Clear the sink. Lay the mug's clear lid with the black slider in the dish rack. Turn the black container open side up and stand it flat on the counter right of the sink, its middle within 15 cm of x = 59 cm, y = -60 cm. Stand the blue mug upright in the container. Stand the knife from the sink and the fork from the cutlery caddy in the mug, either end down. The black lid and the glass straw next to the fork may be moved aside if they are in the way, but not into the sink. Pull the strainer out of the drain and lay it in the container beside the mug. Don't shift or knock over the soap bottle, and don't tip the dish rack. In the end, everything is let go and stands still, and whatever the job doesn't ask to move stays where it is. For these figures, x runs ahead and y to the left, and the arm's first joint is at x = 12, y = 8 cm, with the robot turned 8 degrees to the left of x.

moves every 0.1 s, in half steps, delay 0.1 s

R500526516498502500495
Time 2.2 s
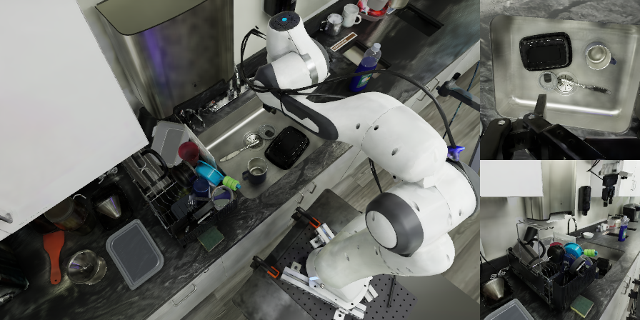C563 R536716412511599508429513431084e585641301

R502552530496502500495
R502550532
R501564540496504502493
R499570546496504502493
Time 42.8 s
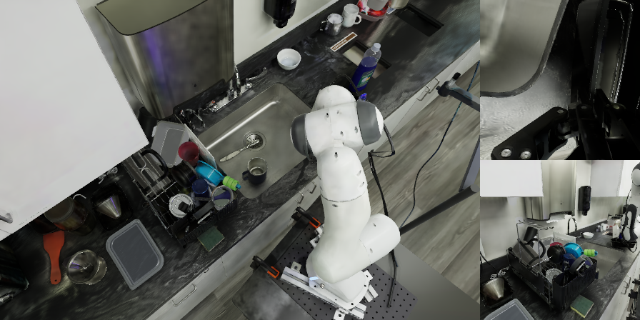C563 R613801460534583544536445575009e561672361

R516498512512508501492
R515500506512508501492
R515502504510508501492
R512506503510508501492
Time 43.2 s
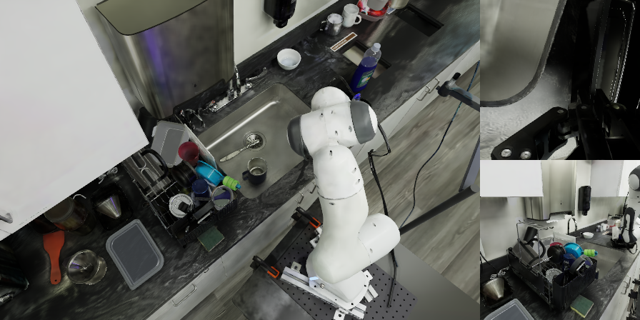C563 R613803461535582546537443573009e559675363

R512506501508508501492
R512504501508508501492
R512502499506508501492
R510500497506508501492
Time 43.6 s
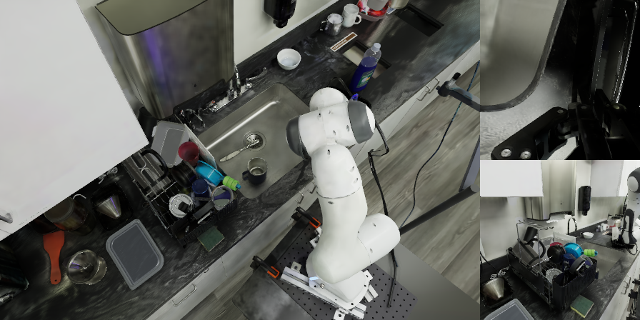C563 R614804462535581547537442573009e558677364

R510498497506508501491
R510498497506508501491
R510498497506508501491
R509498495504506502491
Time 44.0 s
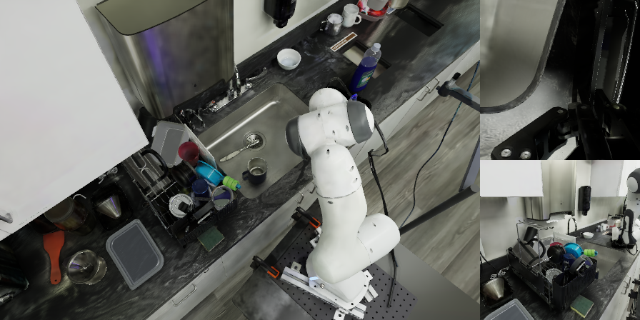C563 R614805462535581547538442572009e558677364

R509496495504504502491
R507496495
R505494495
R502496496
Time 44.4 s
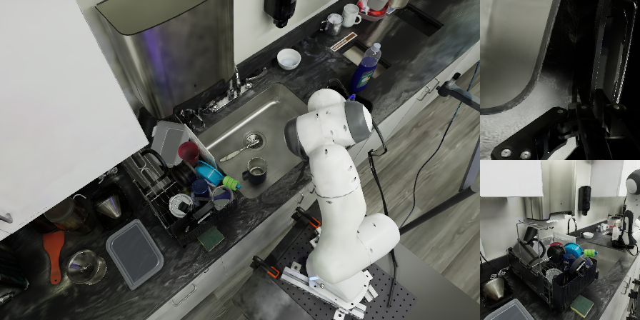C563 R615805462536580548539440570009e557678365

R498496496
R496496496
R496496496
R496496498
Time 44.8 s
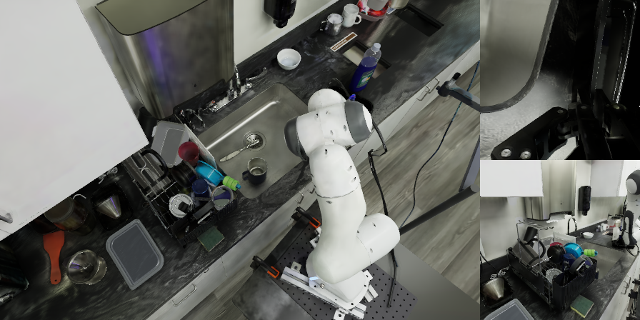C563 R616805462536580548539440570009e557678365

R496496498
R496496498
R496496498
R496496498
R496496498
R496496500
R498496500
hold
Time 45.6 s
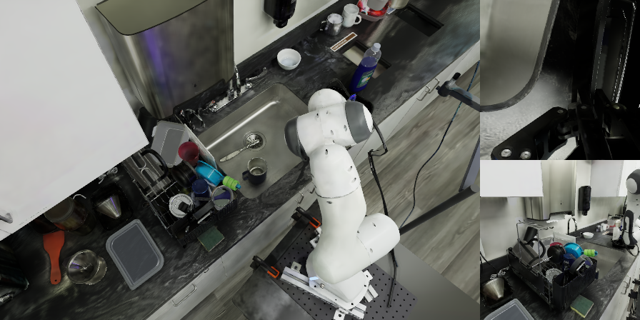C563 R615804461536580548540440570009e558678364

hold
hold
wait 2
R498500502498500500520
R498500500498500500520
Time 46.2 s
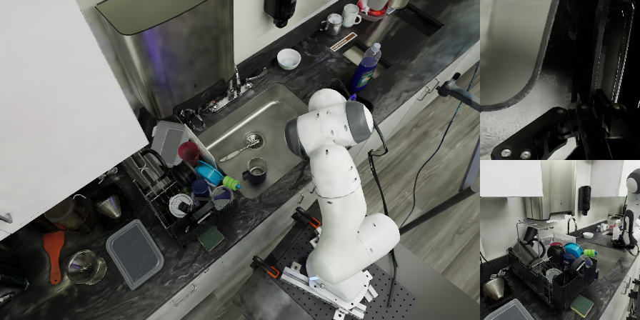C563 R615804461536580548540440569009e558678364

R500498500498500500520
R500498500500500498512
R492476485
R480454470
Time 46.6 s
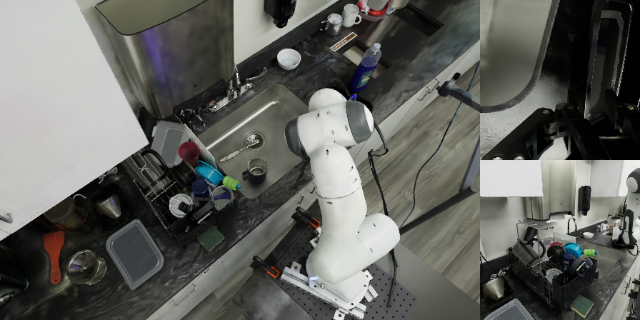C563 R614804461535580548540440570030e557676363

R450434452494492501500
R422422437487484506500
R408440436481476508500
R404458441479470509500
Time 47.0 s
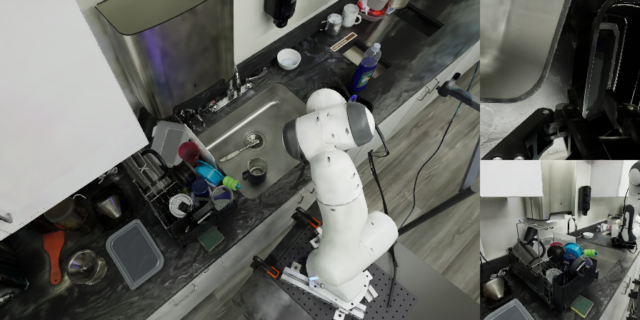C563 R604796456532582547536444574030e556668356

R420478453481472508500
R423492459481472506505
R423502463482470504505
R423506465482470502500
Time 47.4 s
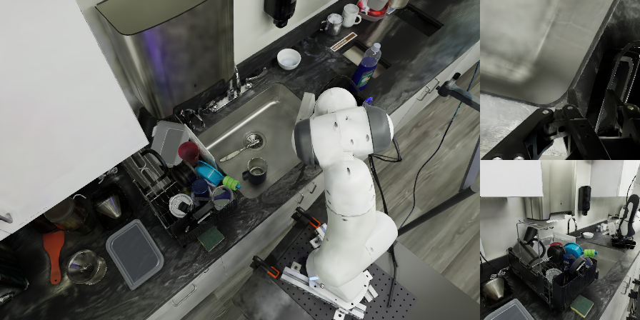C563 R590793450522588543526453584034e560659348

R423508465482470502500
R423510465482470500500
R425510465484470500500
R453506473488478499500
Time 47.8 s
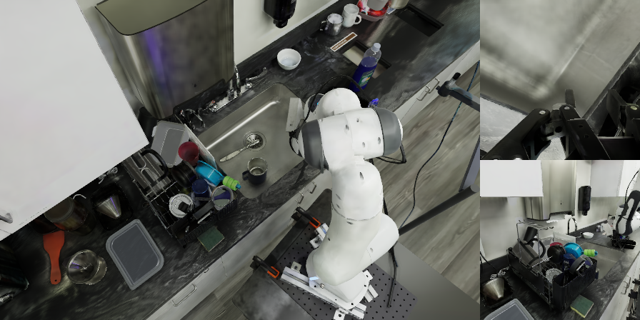C563 R577795445515591538514460590035e563657345

R453508473488478497500
R450510472488476497500
R438514467486474498500
R455512473490480497500
